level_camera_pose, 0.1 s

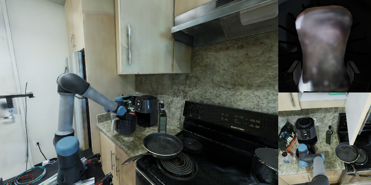R -151 502 1066, 15 98 12, 66 0 -75, 61. Camera 568, 0 15 99, 100 1 0
R462625517515598512566500425061

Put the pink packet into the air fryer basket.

R462626517514598512566500425021
